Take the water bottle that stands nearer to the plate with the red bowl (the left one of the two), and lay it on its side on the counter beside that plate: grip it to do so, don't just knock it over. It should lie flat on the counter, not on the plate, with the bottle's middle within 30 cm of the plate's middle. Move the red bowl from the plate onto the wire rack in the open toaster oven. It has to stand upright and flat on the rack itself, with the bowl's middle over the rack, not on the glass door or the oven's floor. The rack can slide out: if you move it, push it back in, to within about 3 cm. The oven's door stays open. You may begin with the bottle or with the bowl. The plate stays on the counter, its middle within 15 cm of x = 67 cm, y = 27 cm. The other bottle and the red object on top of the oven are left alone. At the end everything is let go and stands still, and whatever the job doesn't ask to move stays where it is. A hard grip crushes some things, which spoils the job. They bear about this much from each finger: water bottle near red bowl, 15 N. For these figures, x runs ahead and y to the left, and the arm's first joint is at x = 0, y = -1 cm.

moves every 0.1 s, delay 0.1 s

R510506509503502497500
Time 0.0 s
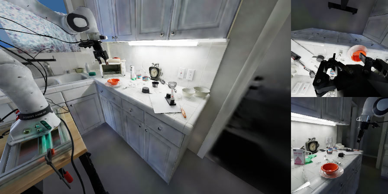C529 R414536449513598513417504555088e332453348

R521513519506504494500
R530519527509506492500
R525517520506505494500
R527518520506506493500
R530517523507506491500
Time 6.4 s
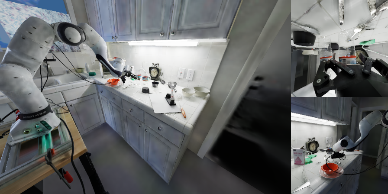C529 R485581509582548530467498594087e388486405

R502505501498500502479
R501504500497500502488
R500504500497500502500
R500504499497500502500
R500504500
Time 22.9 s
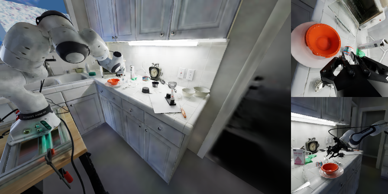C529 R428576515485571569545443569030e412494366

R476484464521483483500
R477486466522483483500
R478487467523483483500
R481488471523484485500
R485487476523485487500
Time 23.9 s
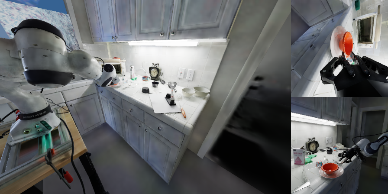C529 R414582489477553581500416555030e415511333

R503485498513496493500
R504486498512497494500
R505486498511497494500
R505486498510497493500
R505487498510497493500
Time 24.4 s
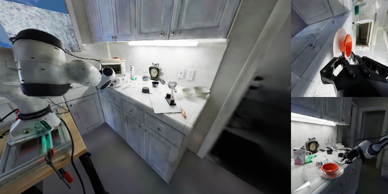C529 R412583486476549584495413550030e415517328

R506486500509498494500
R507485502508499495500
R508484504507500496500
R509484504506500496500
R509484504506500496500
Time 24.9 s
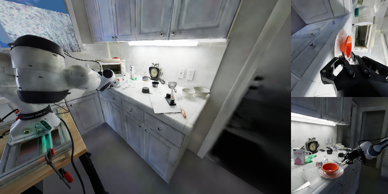C529 R411583485475547584492412547030e415521325

R509484504506500496500
R509484504505501497500
R507487504504501498500
R505492504
R504496503
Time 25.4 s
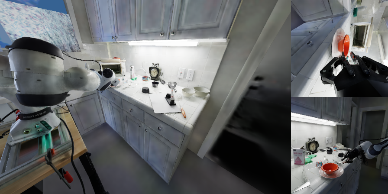C529 R413580485476544586489410543030e414522324

R502499503
R501500502
hold
R500502501
R500502501
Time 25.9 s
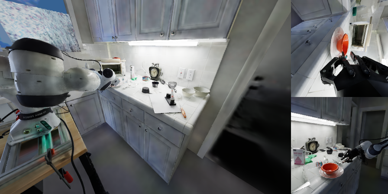C529 R414579486476543587489410542030e415523324

R500502501
R500502501
hold
hold
hold
R500502499
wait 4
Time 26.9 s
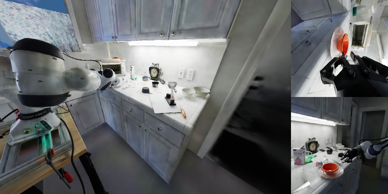C529 R414579486476543587489410542030e415523325

hold
R497511510
R495521520
R495524523
R495523527
R496520527
R498516522
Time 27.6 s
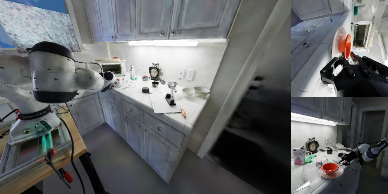C529 R411586493476543587489410541030e418524333

R499514518
R500510512
R501508508
R501506504498501501470
R502504501498501501470
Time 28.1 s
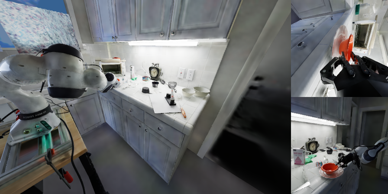C529 R410589499476543587488410541029e421525341

R501504500498501501473
R501503499498501501483
R500503499498500501491
R500503499498500501492
R500503499498500501492
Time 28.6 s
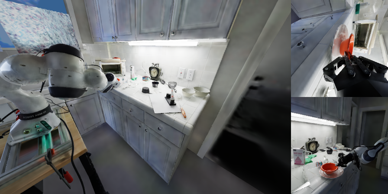C529 R410590499477543587488410541009e421525342

R500503499
R500502499
R499502499
R499502499
R499496499503500502492
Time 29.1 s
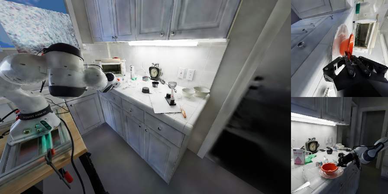C529 R410590499477543587488410542009e421525342

R499489499506500503492
R498472502508500503492
R497455505511499504492
R496458505510499503492
R496469502508499503492
R497482499506499502492
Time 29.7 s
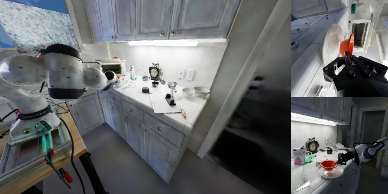C529 R411582501476539589490408538009e421526340

R497488498505499502492
R497489498505499502492
R497488498506499501492
R498490498505500501492
R498493499504500501492
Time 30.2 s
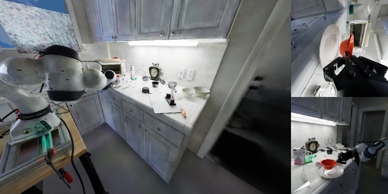C529 R410580501476537590491407536009e420527339

R498496500
R499498501
hold
hold
hold
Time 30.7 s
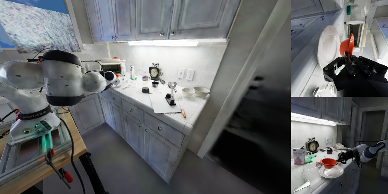C529 R410578500475533591492406532009e420530337

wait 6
R495500514
R489498528
R485495541498500499492
R487495538
R488496541497502499492
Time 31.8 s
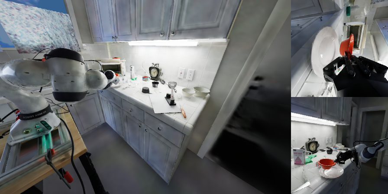C529 R406577507473533590491406532009e421528344

R490497540497503499492
R490498542497503499492
R493500534497503499492
R493501536497503499492
R493502537497503499492
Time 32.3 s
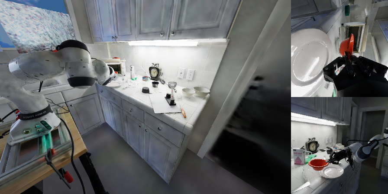C529 R399574522473535590490406533009e421521362

R491502541497503499492
R494503534498503500492
R493503536498503500492
R493504538497503500492
R491505541497503500492
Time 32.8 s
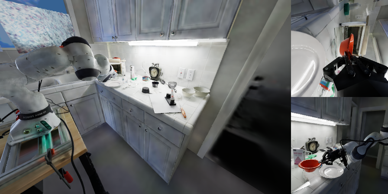C529 R393572536473537589489407535009e418516379

R493505535497503500492
R492505537497503500492
R492506538498504500492
R491507542498504500492
R494509535498504500492
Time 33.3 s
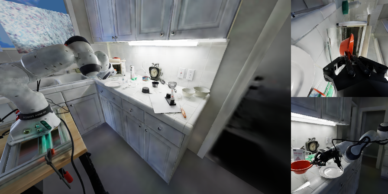C529 R387571549473538589489407536008e413514391

R493509536498503500492
R493510538498503500492
R492511541498503501492
R493514535497503501492
R491516537497502501492
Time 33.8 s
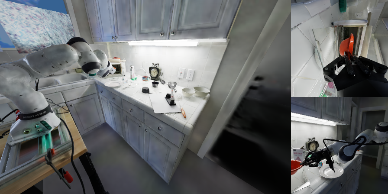C529 R380568564474537589488407535008e405515405

R491518539497502501492
R490520543497502501492
R493522536497502502492
R491525538497503502492
R491527540497503502492
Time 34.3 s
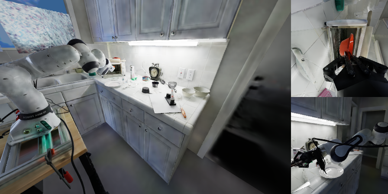C529 R374566576475537589487407535008e397516415

R490528542497502502492
R492528537497502502492
R495532534497502502492
R499536529497503501492
R501539525497503501492
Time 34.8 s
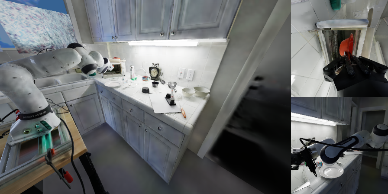C529 R367565590474537589489407535008e387522424

R502539521497502500492
R502539517497502500492
R504538514497501500492
R504537511497501500492
R504536510497501500492
